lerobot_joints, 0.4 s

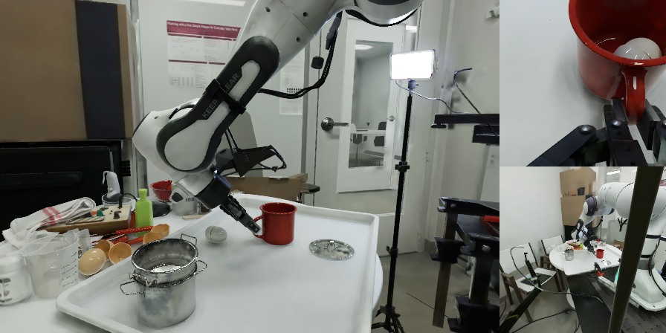R joints 3 74 -5 -60 -25 98 -32, 588 -110 46, -52 -47 -71, -70 72 3, 16. Camera 330 511 309, 39 -90 -17, -92 -40 0
{"j1.pos": 3.2, "j2.pos": 74.4, "j3.pos": -4.5, "j4.pos": -60.2, "j5.pos": -24.7, "j6.pos": 98.4, "j7.pos": -31.9, "grip.pos": 18}

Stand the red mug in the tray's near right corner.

{"j1.pos": 3.5, "j2.pos": 70.3, "j3.pos": -4.5, "j4.pos": -65.9, "j5.pos": -26.3, "j6.pos": 100.2, "j7.pos": -30.4, "grip.pos": 0}
